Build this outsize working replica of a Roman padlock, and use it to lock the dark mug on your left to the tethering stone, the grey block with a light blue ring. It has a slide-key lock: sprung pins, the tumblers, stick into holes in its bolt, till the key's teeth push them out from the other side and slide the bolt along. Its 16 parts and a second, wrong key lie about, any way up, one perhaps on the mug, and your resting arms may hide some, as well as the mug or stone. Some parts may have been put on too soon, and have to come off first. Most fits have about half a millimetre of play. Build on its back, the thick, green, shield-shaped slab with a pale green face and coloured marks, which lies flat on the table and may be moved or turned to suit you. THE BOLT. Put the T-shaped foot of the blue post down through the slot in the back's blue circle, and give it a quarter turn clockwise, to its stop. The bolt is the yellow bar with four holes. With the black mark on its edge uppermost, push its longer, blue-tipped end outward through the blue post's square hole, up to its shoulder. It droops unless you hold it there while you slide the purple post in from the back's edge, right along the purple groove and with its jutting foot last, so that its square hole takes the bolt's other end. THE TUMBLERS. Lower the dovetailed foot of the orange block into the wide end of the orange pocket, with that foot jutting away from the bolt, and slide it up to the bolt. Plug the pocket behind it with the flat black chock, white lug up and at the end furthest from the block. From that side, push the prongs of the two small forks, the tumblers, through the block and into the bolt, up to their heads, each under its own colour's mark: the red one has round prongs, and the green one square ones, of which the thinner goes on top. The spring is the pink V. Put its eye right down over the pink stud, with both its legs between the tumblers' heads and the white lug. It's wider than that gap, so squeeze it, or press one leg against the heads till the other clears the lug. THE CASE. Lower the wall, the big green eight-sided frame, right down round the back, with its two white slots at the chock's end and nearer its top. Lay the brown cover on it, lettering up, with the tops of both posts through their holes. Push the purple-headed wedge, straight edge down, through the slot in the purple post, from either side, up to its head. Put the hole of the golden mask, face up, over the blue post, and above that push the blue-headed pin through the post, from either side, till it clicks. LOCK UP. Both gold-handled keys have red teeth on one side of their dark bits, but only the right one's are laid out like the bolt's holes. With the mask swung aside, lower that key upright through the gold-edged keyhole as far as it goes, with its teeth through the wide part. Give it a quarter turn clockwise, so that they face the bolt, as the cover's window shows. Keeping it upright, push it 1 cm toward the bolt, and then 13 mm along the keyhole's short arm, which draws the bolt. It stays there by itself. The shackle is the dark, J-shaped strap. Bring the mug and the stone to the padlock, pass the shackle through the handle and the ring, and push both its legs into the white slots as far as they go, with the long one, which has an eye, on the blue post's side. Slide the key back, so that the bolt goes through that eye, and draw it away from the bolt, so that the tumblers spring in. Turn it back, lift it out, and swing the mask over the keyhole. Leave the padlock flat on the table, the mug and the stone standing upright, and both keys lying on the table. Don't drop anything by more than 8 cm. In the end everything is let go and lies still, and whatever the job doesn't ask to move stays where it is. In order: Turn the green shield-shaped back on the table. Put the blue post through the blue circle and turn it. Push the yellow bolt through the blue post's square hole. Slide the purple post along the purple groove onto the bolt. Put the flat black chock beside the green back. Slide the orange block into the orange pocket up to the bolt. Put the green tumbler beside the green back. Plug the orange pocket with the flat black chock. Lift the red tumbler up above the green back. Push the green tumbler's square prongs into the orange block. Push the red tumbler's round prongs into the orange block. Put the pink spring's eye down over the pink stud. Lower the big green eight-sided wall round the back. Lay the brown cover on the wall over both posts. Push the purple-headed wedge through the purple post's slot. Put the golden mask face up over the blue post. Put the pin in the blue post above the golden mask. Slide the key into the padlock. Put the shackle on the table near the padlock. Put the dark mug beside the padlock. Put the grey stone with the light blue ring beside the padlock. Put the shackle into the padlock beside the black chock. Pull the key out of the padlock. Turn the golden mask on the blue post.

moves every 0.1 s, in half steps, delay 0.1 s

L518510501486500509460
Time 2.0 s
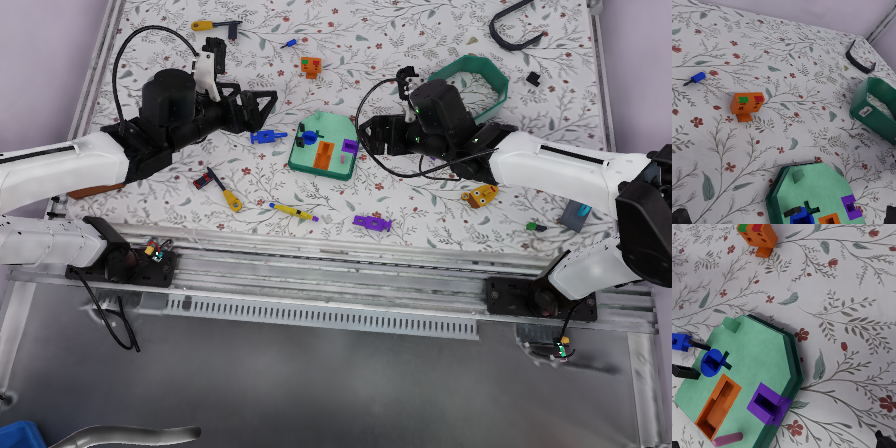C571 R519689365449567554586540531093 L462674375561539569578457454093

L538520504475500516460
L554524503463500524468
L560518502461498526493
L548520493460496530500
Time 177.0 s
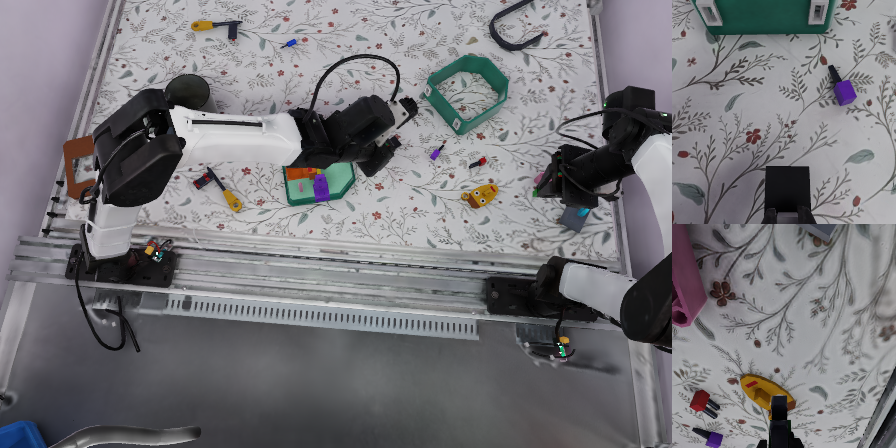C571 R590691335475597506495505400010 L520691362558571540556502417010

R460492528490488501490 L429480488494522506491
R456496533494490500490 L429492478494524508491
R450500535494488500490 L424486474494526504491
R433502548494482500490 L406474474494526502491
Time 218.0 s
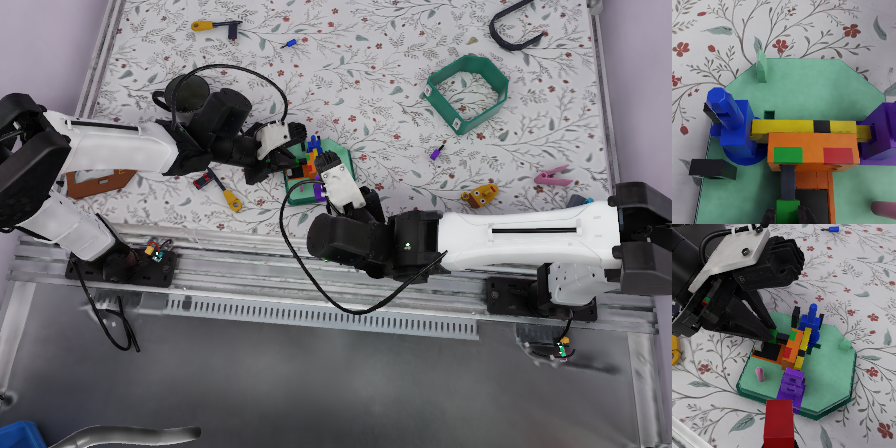C571 R495676326463558572588499547006 L478702353573567515519501402011

L518500505
L518500503
L516500505
L512502503
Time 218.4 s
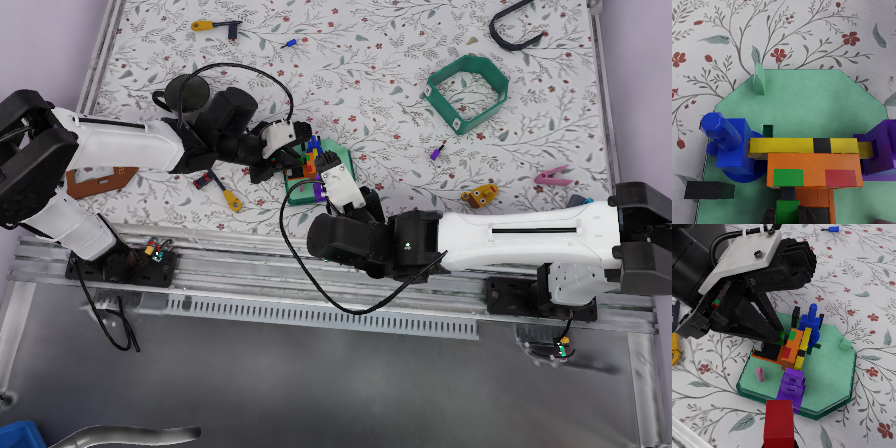C571 R495676326463558572588499547006 L480702354573567514518501402011

L508502504
L506500502
L502502502
hold
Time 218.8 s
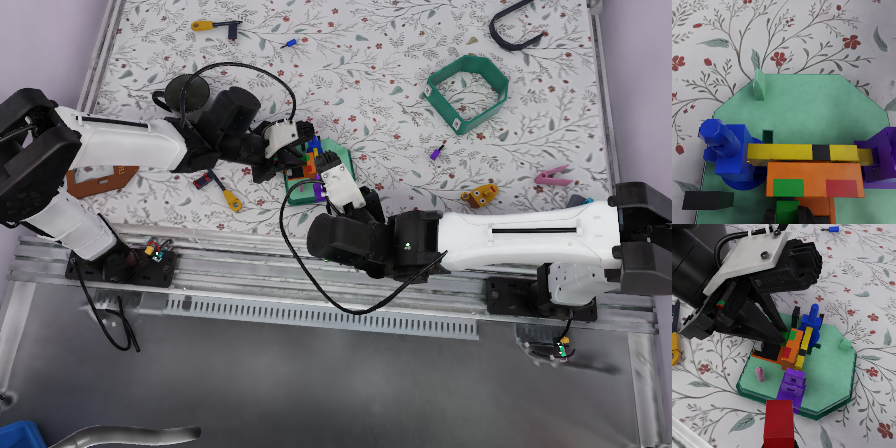C571 R495676326463558572588499547006 L481702354573567514518501402011

hold
hold
hold
hold
hold
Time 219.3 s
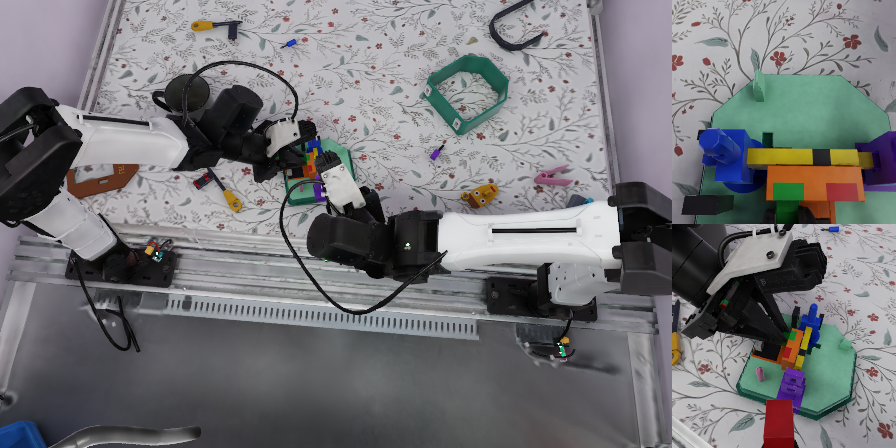C571 R495676326463558572588499547006 L481702354572568513518500402011

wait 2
L498500502
L496500502500500498490
L496500502500500498519
L496500502500500498519
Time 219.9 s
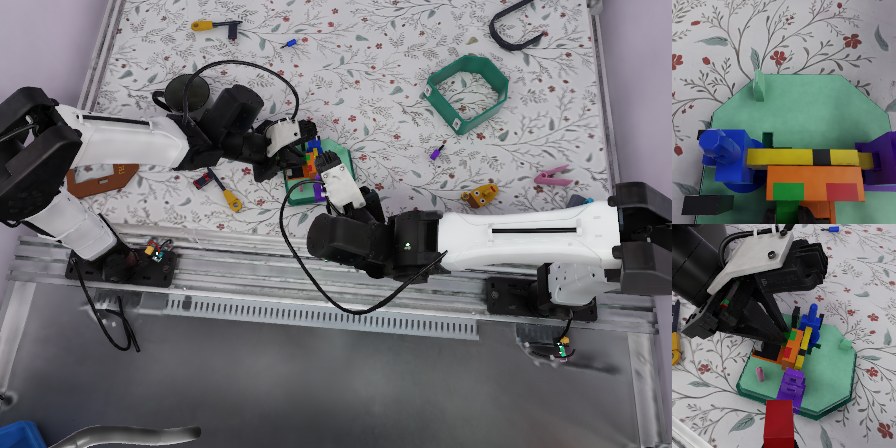C571 R495676326463558572588499547006 L481702354572568513518500402011

L498500500500500498517
L492510492
L494510492
L494510492
L494510492
L494510492
L494510492
L494510492
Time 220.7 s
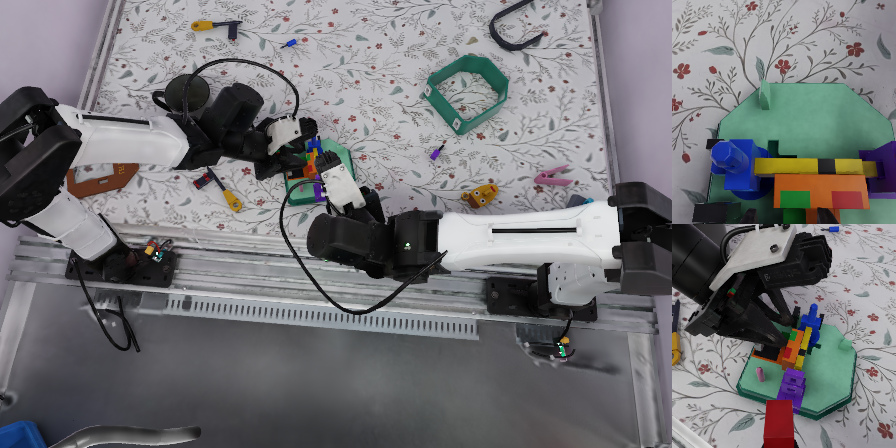C571 R495676326463558572588499547006 L482701355573567515519501402028

L494508492
L494508492
L494508492
L494508494
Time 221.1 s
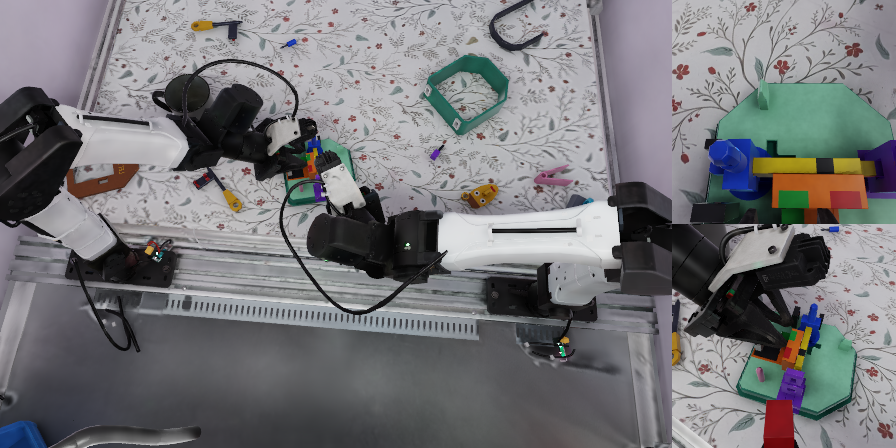C571 R495676326463558572588499547006 L482701355573566514518501402028

L494506496
L494506498
L494506498
L496504498
L496504496
L498504498
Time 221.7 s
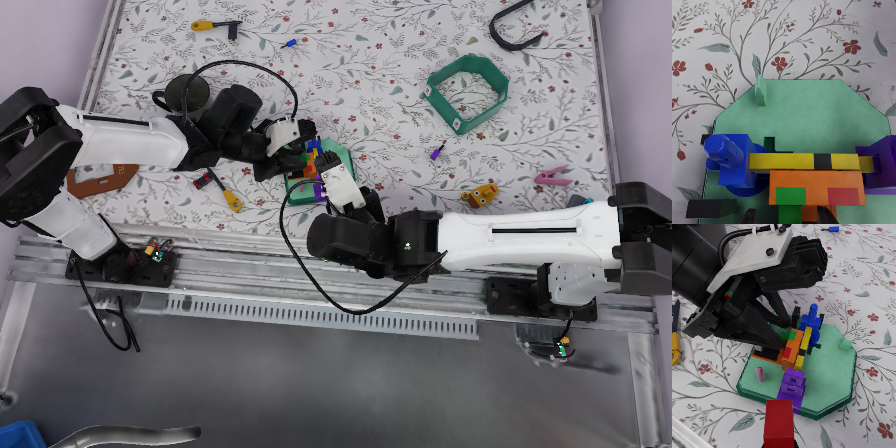C571 R495676326463558572588499547006 L481702354573567514518500402028

hold
hold
hold
hold
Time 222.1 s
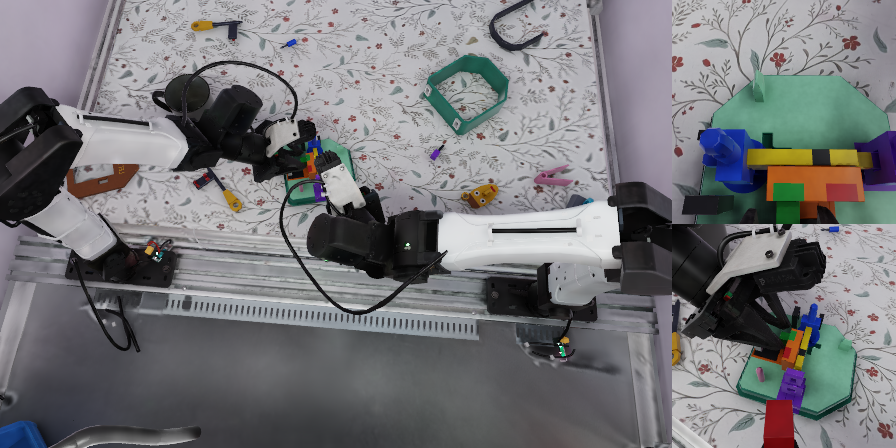C571 R495676326463558572588499547006 L481702354573567513518500402028

hold
R489498515512492495495 L490488499
R476496527523484491495 L480478497
R466492540535478488495 L470462496494498500500
R463490550543478485495 L464446496486496499500
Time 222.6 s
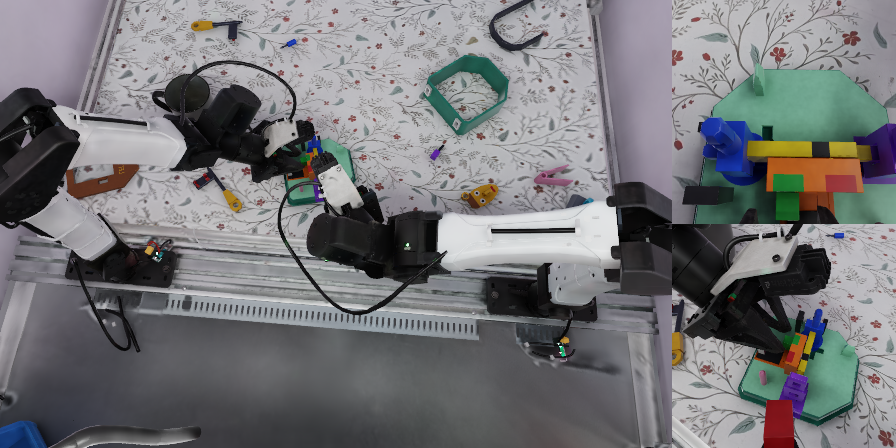C571 R493676327460555573585493552005 L479701354572568514519499402028

R467484556547480483495 L476448495470494498516
R469474556551480485495 L490452497458492498516
R473466556553482483495 L506452500450490497511
R479462555553484483495 L510452497444488497500
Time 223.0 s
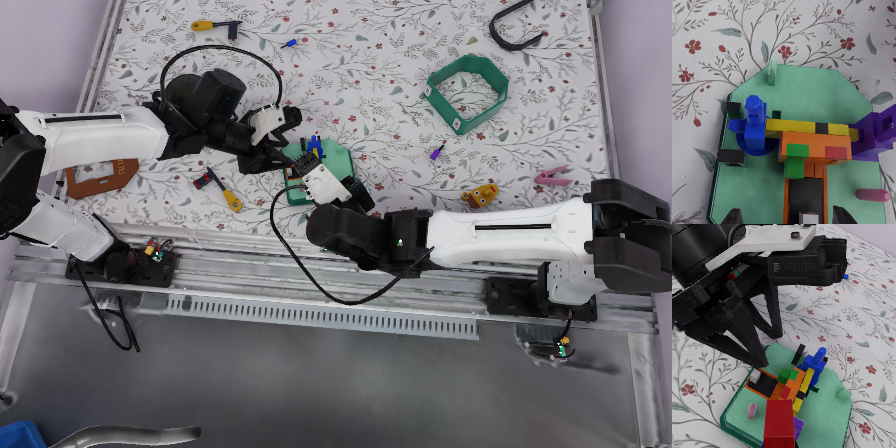C571 R489676334456544578578475558005 L475694355572569508524486404043

R483460555553488483495 L508460494440486500500
R489458553553492483495 L507466490436484502500
R497458552555494481495 L507466490436484502500
R503458550555498479495 L508462492436482500500
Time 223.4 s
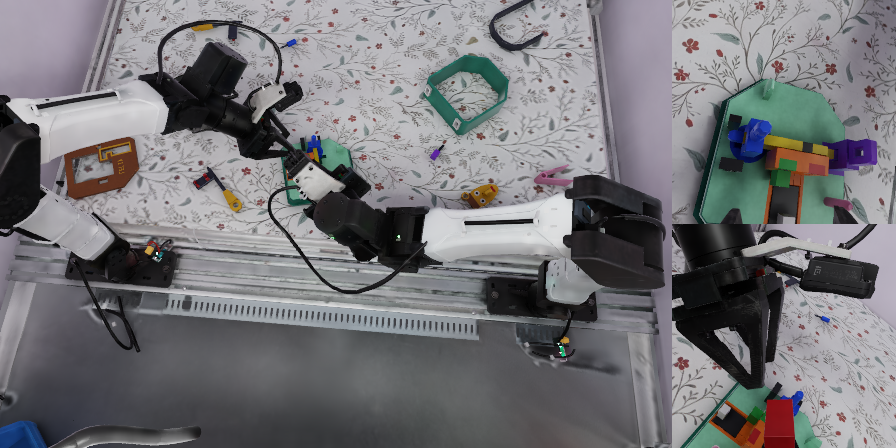C571 R488674340455531584570454555006 L477688356572569496531463412044

R511456549553500479495 L506458494436482500500
R515454547553502479495 L506456492436482500500
R521456545551506479495 L506452492436482500500
R525458543551508477495 L508450492436482500500
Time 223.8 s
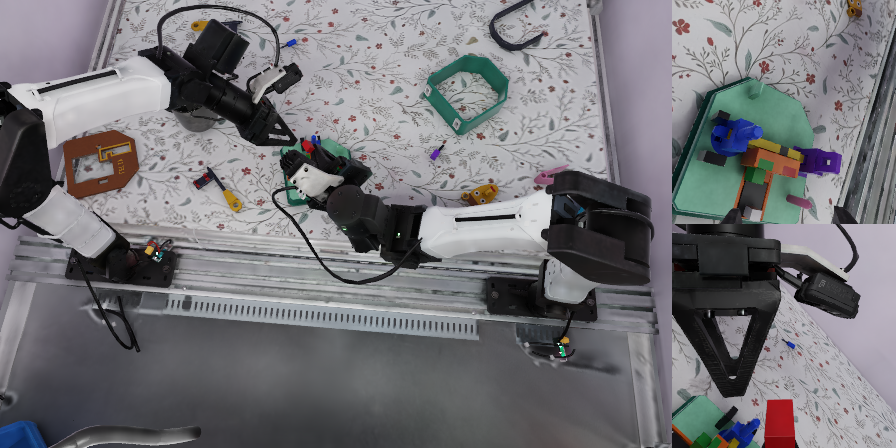C571 R490670346457517589563435543005 L477682357573567485539442428044

R532466538551510477495 L506448494436482502500
R538472536549512477495 L506446494434482502500
R542482532545514479495 L504444494434482502500
R542488528541514482495 L502444492434482502500
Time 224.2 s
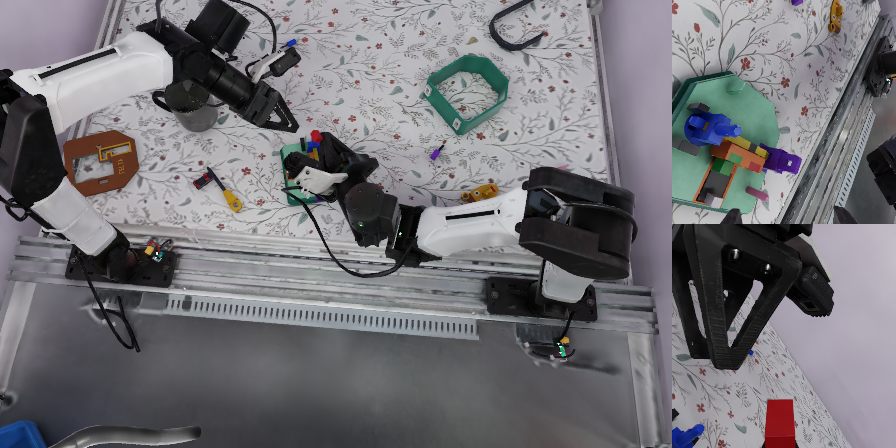C571 R494670351462504593553419525005 L478675358574562476545426449044

R531482518530510492495 L502442492434482502500
R521478511520506499495 L502440494434482502500
R510470505512504505495 L504438494434482500500
R506474504508502508495 L504438494434482500500
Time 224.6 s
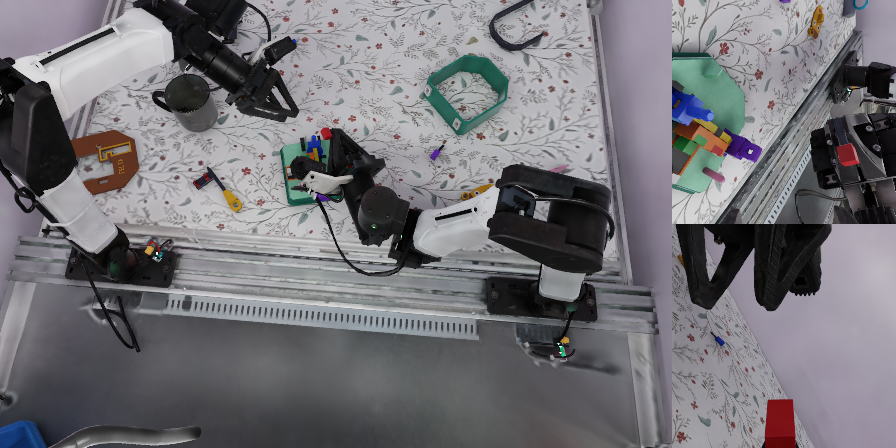C571 R497670353466496594549414514006 L478668359576556467550417474044

R504482504506500506495 L502452492448486501500
R502486504504500506495 L504454492452488501500
R502490504 L506458494456488501500
R502496504 L508462496460490498500
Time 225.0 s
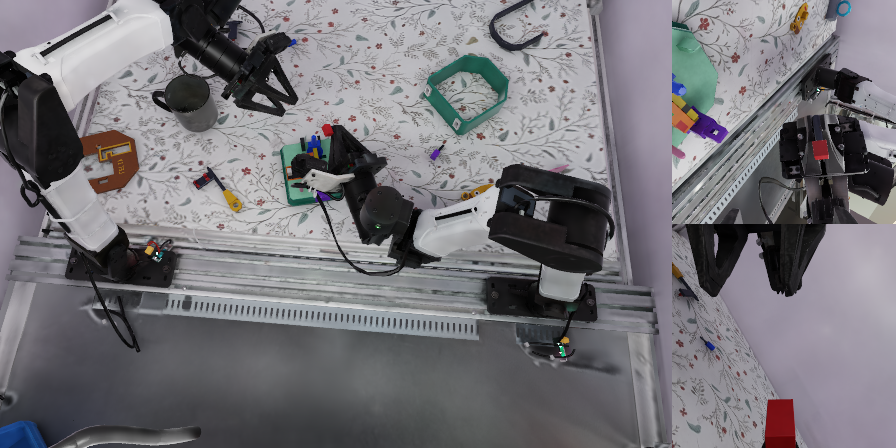C571 R498668353467494594551415512006 L478662359578550462552415495044

L512472493468494498500
L515482491476496497500
R498504500 L519486489480498497500
R498506500 L523488489484498497500
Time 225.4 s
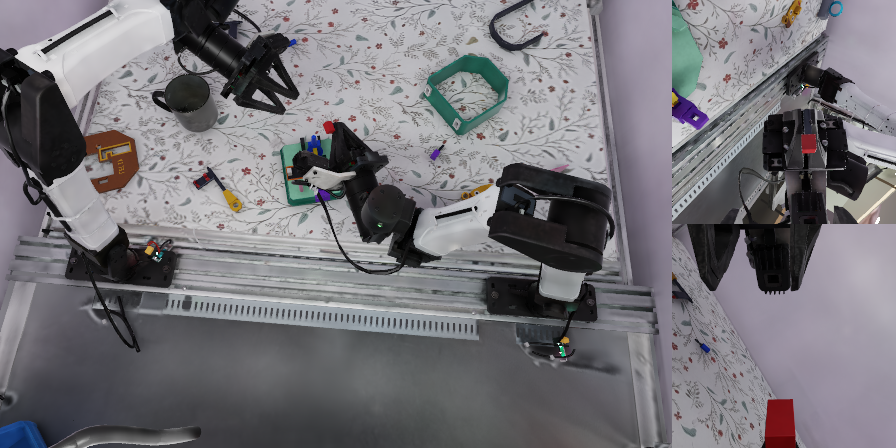C571 R498668354468493594552415511006 L479660359579546460553415506044

R498506500 L525490488488500495500
R498506500 L527492486490502495500
R498504500 L523494487492502494500
L515496489492502496500
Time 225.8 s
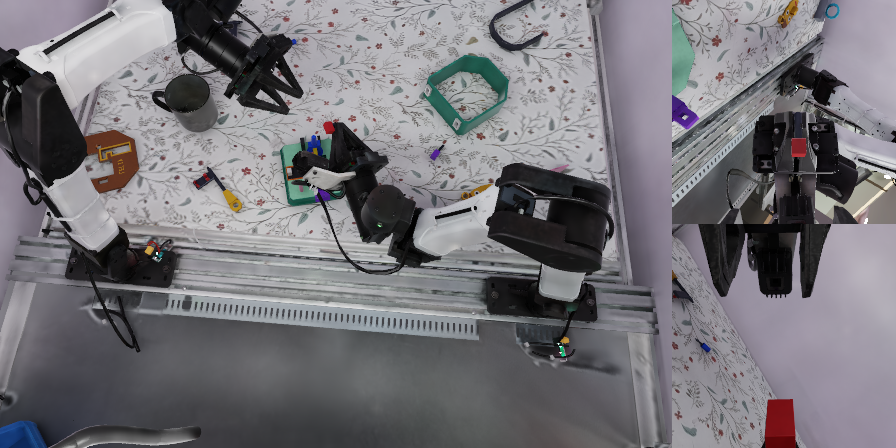C571 R498668354467493594552415511006 L481659359580545460553415509044

L511496489492502496500
L509496489492502496500
L509496489494504496500
L509496489494504496500
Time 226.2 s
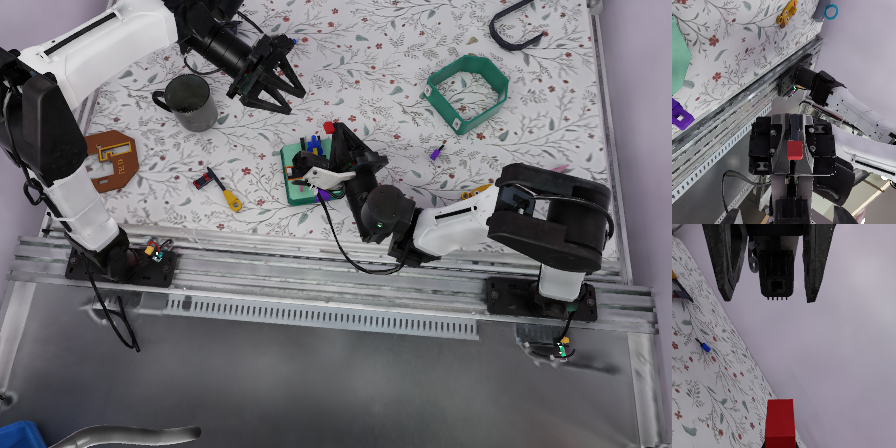C571 R498668354468493594552415511006 L481659359580545460553416511044

L507498490496504496500
L506500494
L502502498
hold
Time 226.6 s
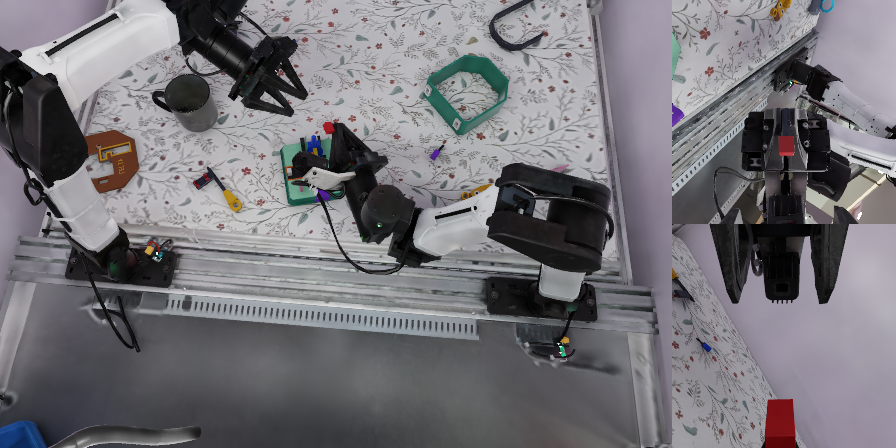C571 R498668354467493594551415512006 L482658357580543458551415511044

L500504500
hold
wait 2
L508506496
L515512491
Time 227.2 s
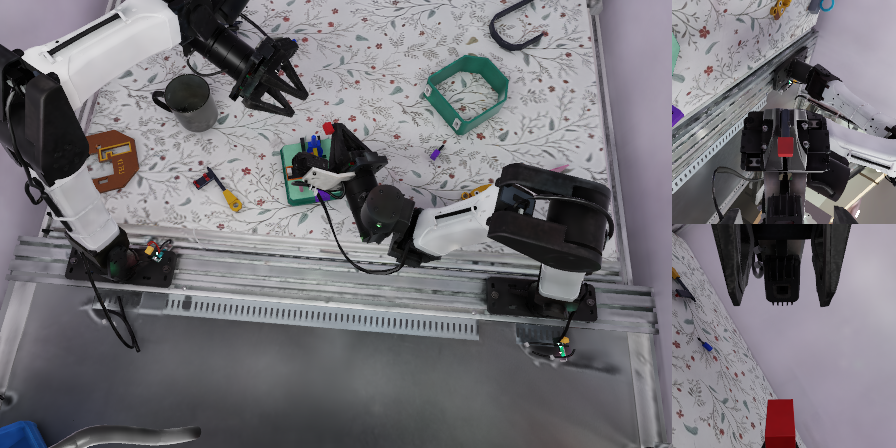C571 R498668354467493594551415512006 L483659357580542458551415512044

L523514489500498500500
L529512488
L529508490504496500500
L530502492506496498500
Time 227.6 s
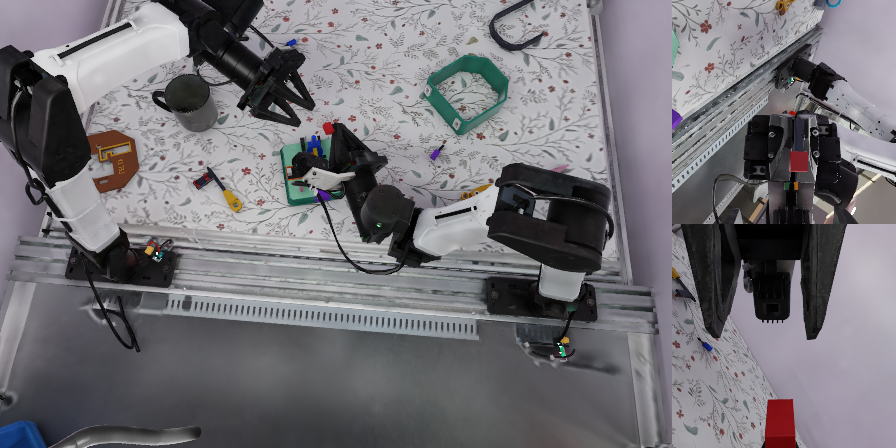C571 R498668354467493594551415512006 L486663354579542456552416514044

L522496499508496498500
L520494501510494497500
L516490503510494499500
L516494501510494499500
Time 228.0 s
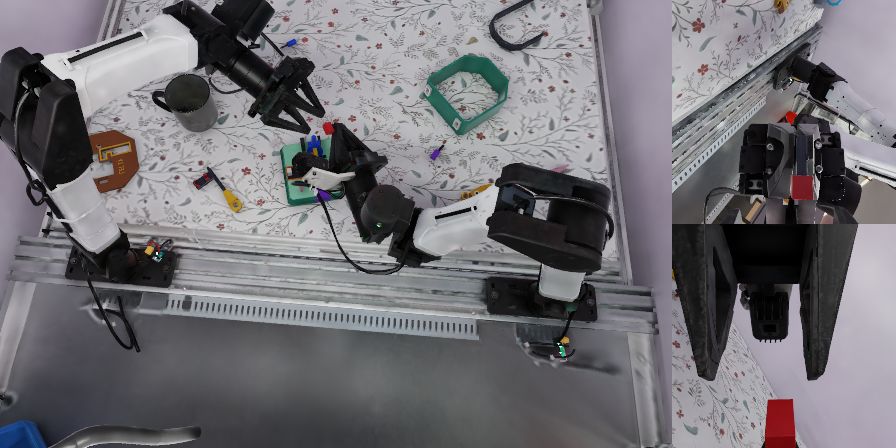C571 R498668354467493594551415512006 L490666353580541455552416516044

L512488501512496499500
L510490503512496499500
L510492503512494501500
L512494501512494501500
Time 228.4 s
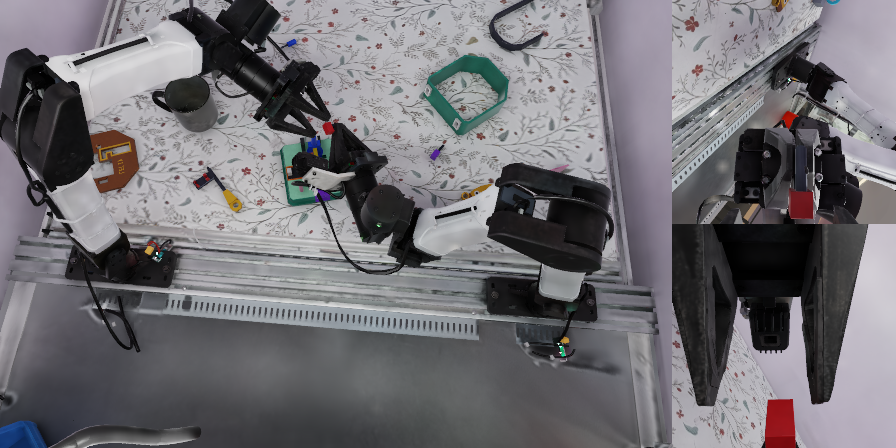C571 R498668354467493594551415512006 L492666352580540455551415516044

L514496499512494501500
L508492504512494501500
L505488510512494499500
L501486512512494499500
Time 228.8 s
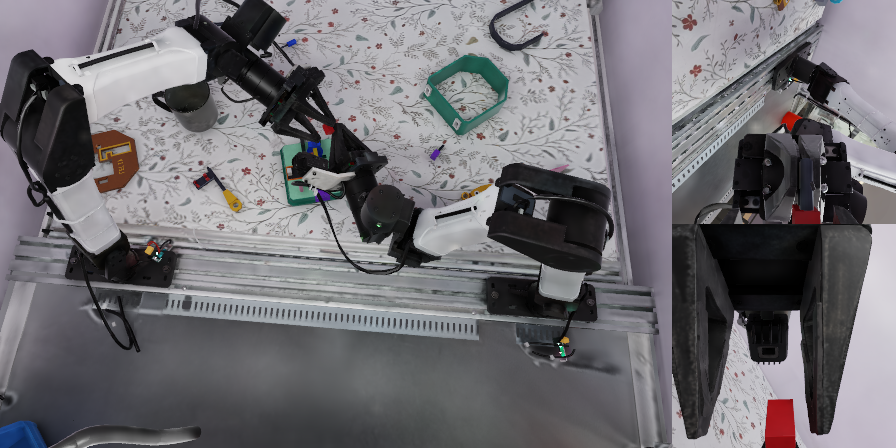C571 R498668354467493594551415512006 L494667350580540455552416516044

L499486510512494499500
L499486510512494501500
L497488510512496501500
L496486508512496499500
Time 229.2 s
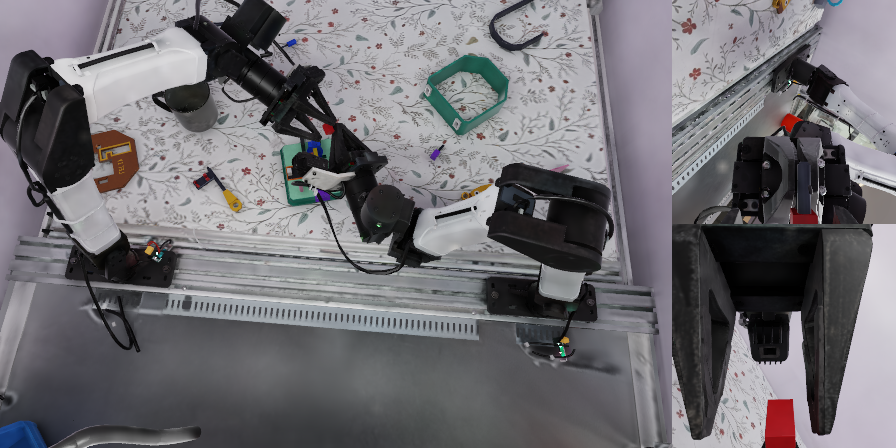C571 R498668354467493594551415512006 L494667351580541456552416515044

L498486506508498500500
L498490504506498500500
L500496504
hold
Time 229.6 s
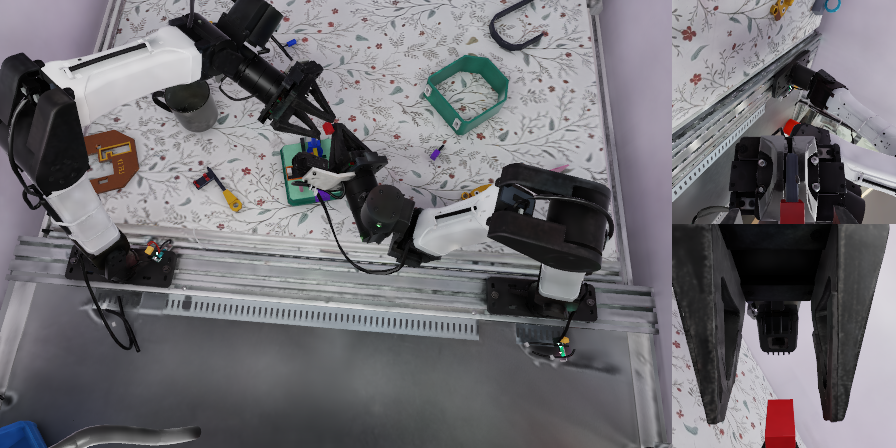C571 R498668354467493594551415512006 L493666351580543459552415513044

hold
hold
hold
L502498502500500498460
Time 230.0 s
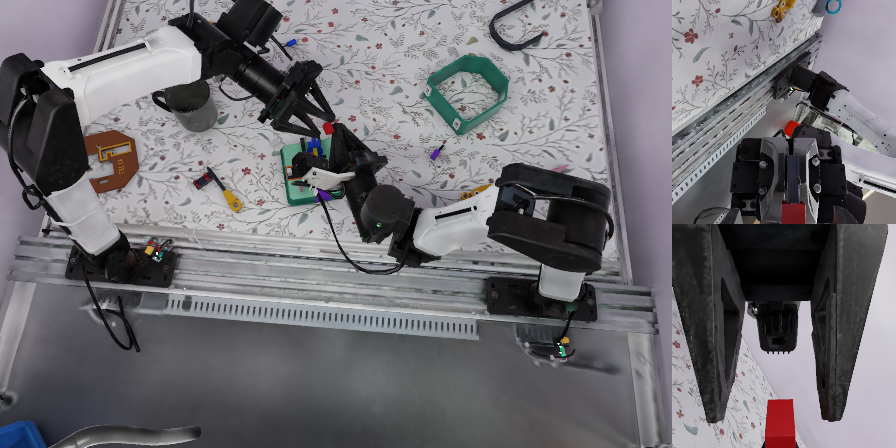C571 R498668354467493594551415512006 L493666351580543459552415513044

L502498502500500498460
L502498500500500498471
L500500500500500500491
L500500500500500500490
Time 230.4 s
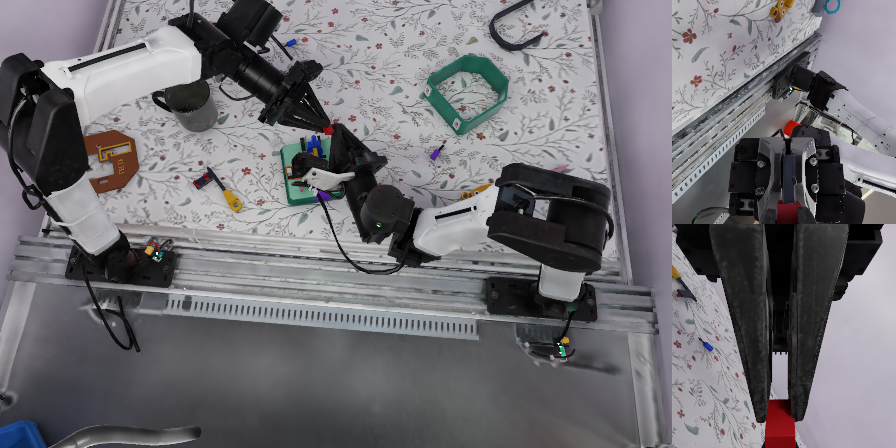C571 R498669354467494594551415512006 L494665351581543459551415513010

L500500500500500500491
hold
R502500500
hold
R502500500500500500531
R502500500500500500531
R500500500500500500526
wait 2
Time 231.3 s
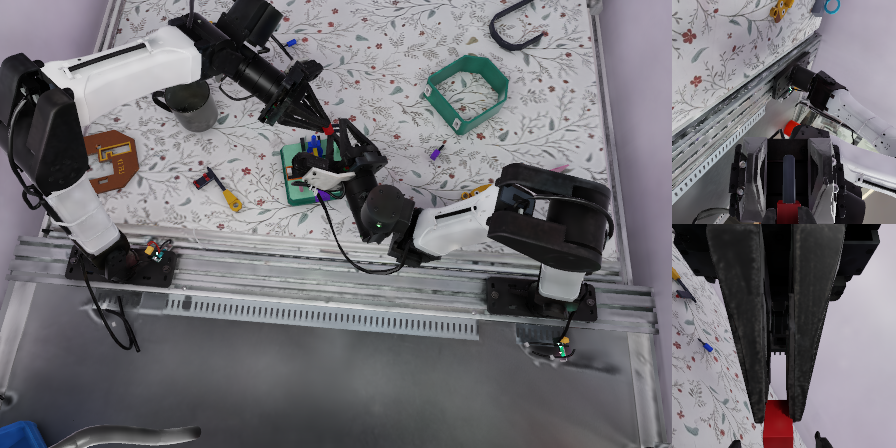C571 R498668353467493594551415512035 L494665351581543459551415513010

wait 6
R507506488
R515512477
R522522459496496504500
R523524447493494510500
R502524440483490523500
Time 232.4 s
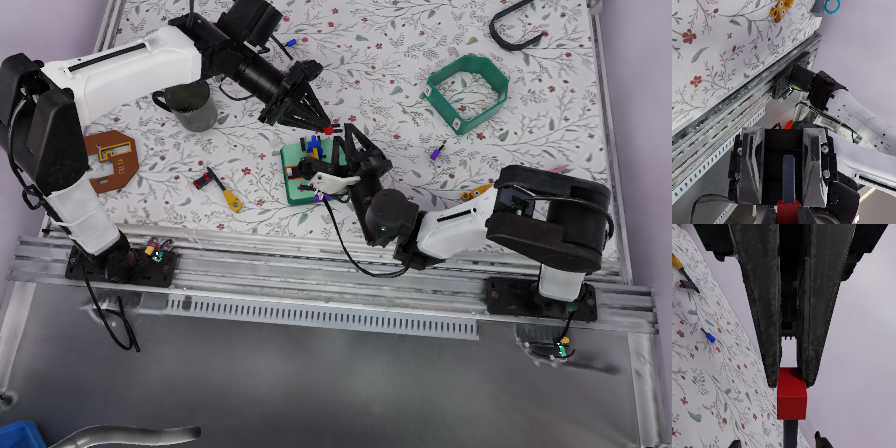C571 R502673351466496594549414514035 L494665351581543459551415513010

R483518443476488535500
R471514450469490544500 L496510496516504497490
R467522454464490542500 L492520492530508496490
R465524456460492542500 L487528489544512495490
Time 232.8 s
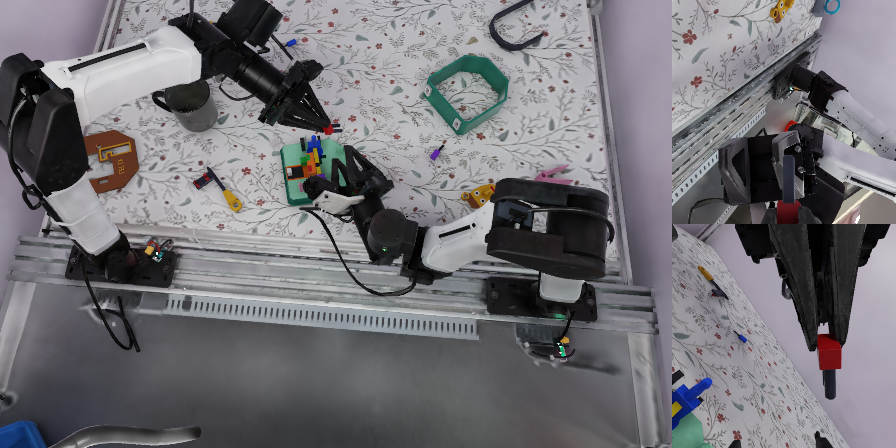C571 R499679343461503592561426529035 L493666352580544461551414507010

R461524456460494542500 L483534485552514495490
R459520456459496545500 L483536483558516495490
R459518456459498545500 L481538485560516494490
R465518454458500543500 L481540489560516494490
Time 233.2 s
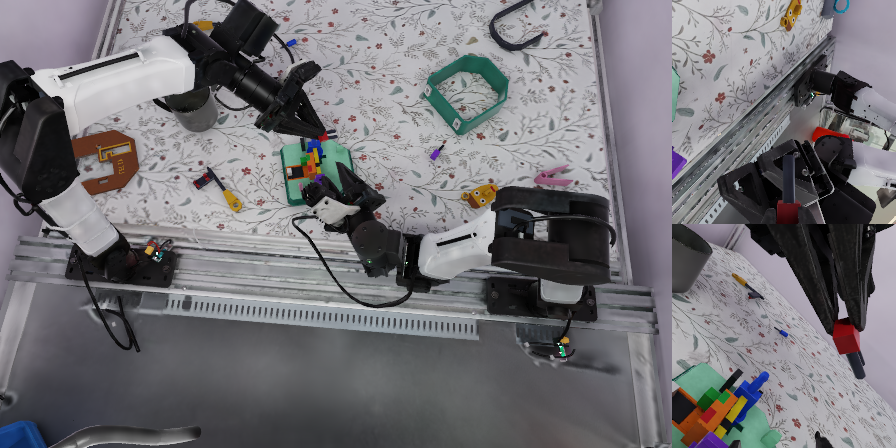C571 R495684338457512590571443541035 L491670349579551466549414487010

R467518454458502541500 L482540493562518494490
R471518452458504541500 L482540495562518494490
R473516452456504541500 L482538497562520496490
R479516449458508539500 L480538495562520496490
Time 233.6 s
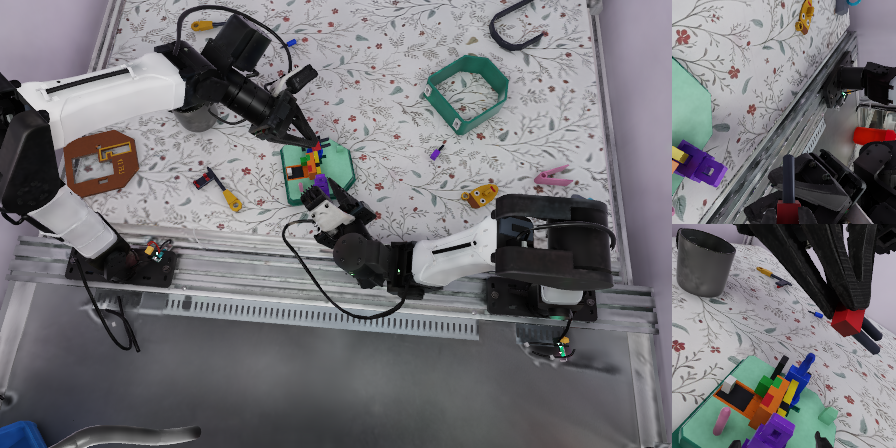C571 R491689332455521587580465550035 L487675348578557473546420462010

R481514449458508539500 L480536497562520498490
R483510451460510534500 L478538497562520498490
R487506455464510532500 L478538499560522500490
R492498468475508522500 L476538501560522500490
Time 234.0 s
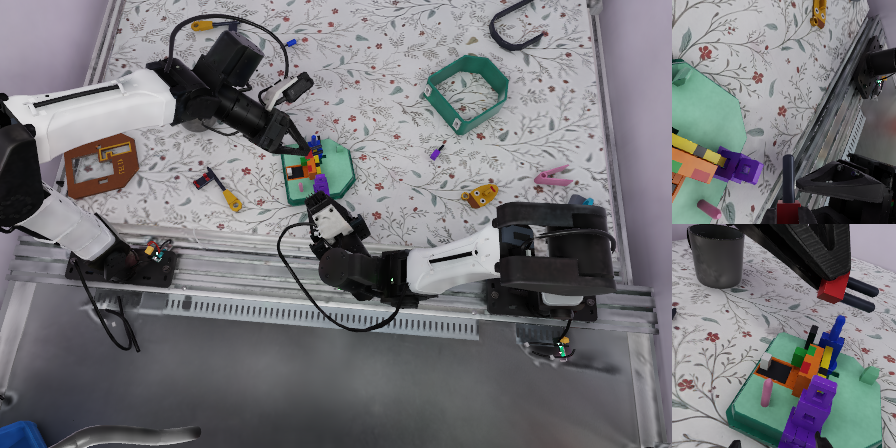C571 R489694327455530584586488550035 L484679346576562482541432439010

R493490476485504515500 L476538501560522502490
R493484484492500508500 L474540500560522504490
R489478485496498506500 L474538500560522504490
R487476485498498506500 L474538504560524504490
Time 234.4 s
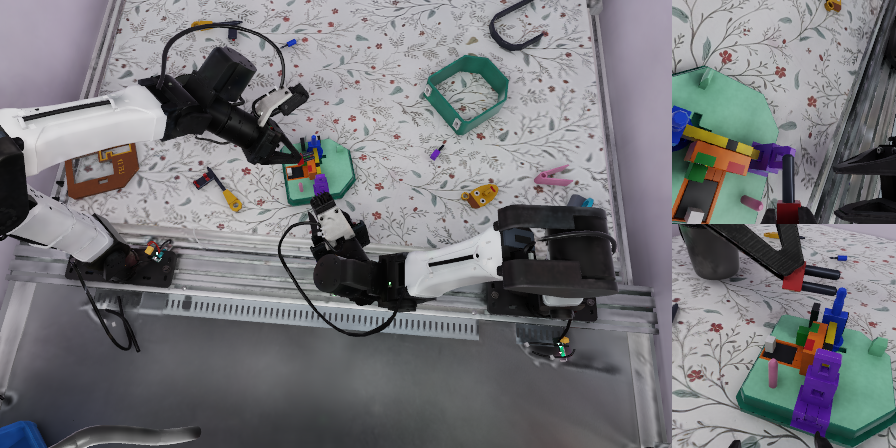C571 R490696326457534584588495548035 L480684345574567491535451420010

R487476485 L474538506560522506490
R487476487 L476538505558522507490
R492484492 L476536505554522507490
R498494498 L480532507549520507490
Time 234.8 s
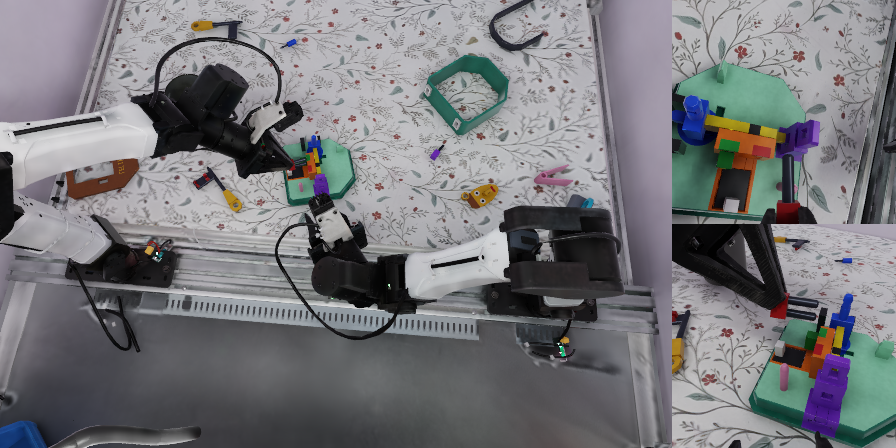C571 R488692324455533583587498549035 L476689345571570500527473408010

L483530509544516505490
R502504502 L486528507538514506490
L486528505532512504490
L490526505528510504490
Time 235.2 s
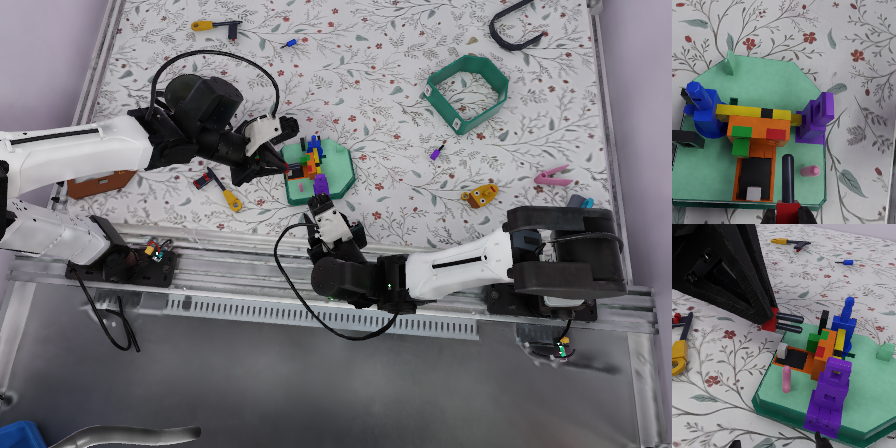C571 R488692324455533583587497549035 L473692345569572507521489403010

L492528504524508503490
L498530504518506503490
L500530504514504501490
L504528504510502501490
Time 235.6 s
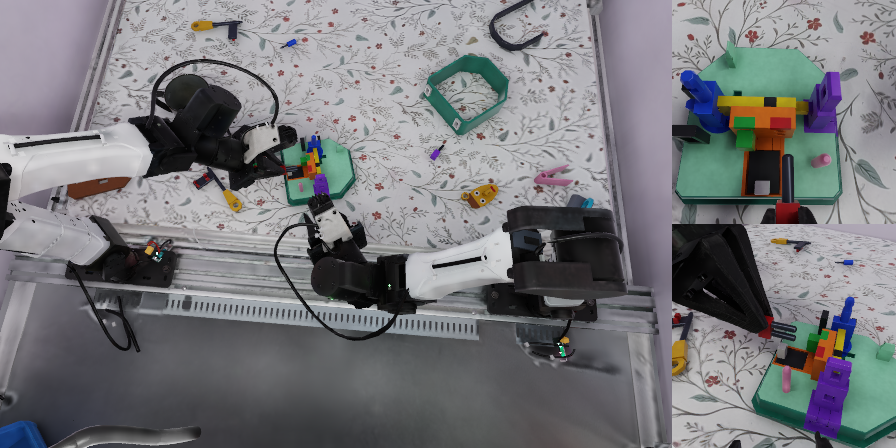C571 R488692324455533583587497549035 L472694346569571511518497402010

L502534502506502502490
L502540500
L500542500
L498534498
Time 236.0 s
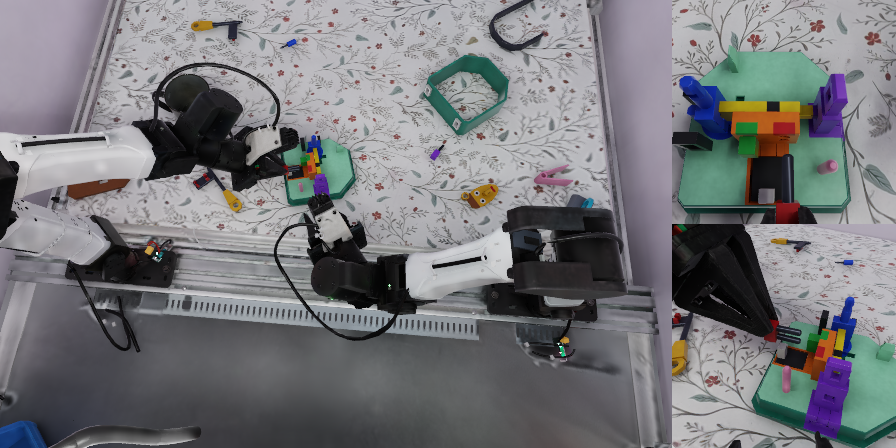C571 R488692324455533583587497549035 L473697346570571512517499402010

L498528498
L498522498
L498522498
L496524496
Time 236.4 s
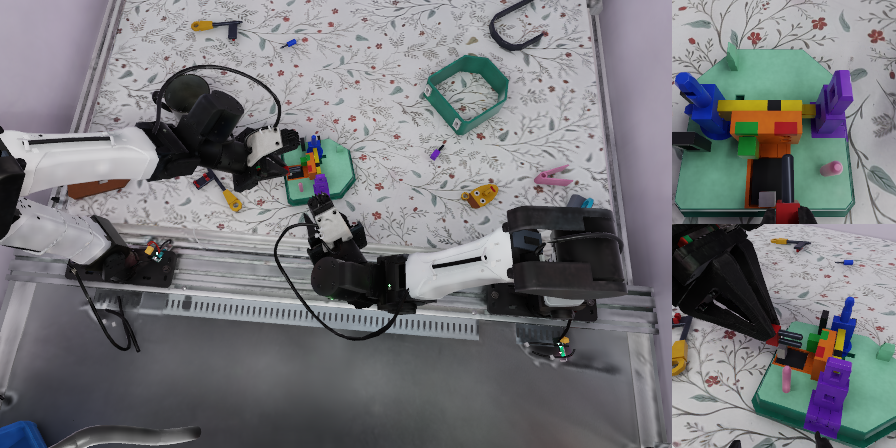C571 R488692324455533583587497549035 L473697346570570512517499402010

L496524496
L496522496
L498514498
hold
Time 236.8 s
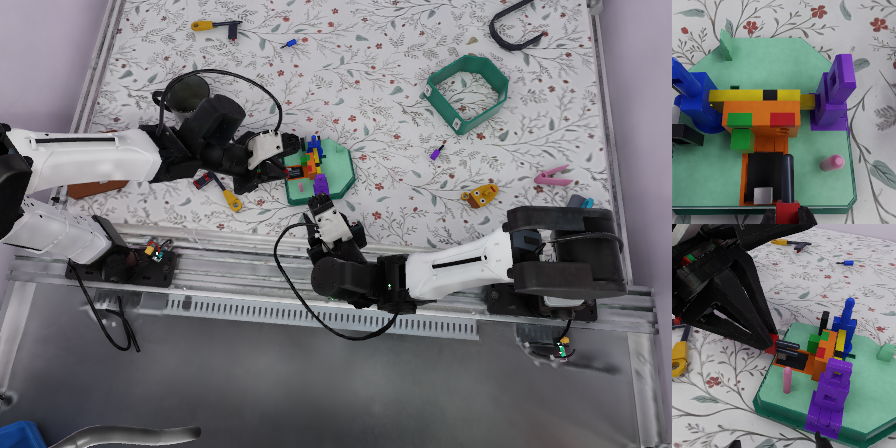C571 R488692324454533583587498549035 L473700346569572512517500401010

hold
hold
hold
hold
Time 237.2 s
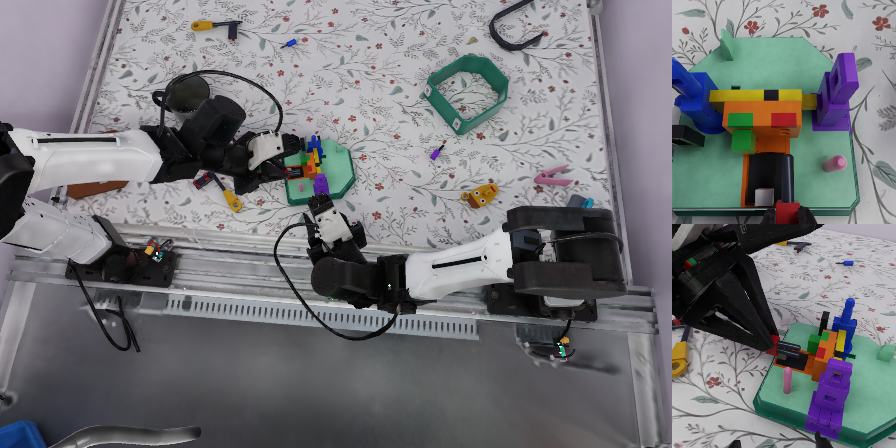C571 R488692324455533583587498549035 L473700346569571512517500401010

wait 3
L502502500
L504506502
L506508504
L510508505
L512504505
L514500507
